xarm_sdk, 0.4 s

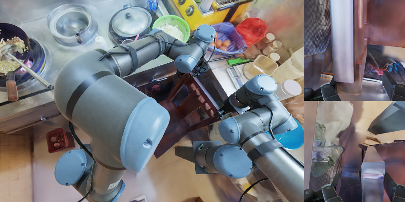R 224 -380 75, -9 -5 -100, -49 87 0, 65. L 468 -209 75, 0 0 -100, -49 87 0, 65. Camera 68 12 765, 32 -2 -95, -3 -100 2
right.set_servo_cartesian([223.5, -380.2, 75.5, 179.8, -5.6, -150.4])
right.set_gripper_position(627)
left.set_servo_cartesian([468.3, -209.1, 75.2, -180.0, -0.2, -150.7])
left.set_gripper_position(628)

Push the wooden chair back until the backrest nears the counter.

right.set_servo_cartesian([238.5, -392.1, 77.0, 180.3, -4.5, -147.2])
right.set_gripper_position(624)
left.set_servo_cartesian([470.7, -204.9, 77.5, -180.0, -0.2, -147.0])
left.set_gripper_position(623)
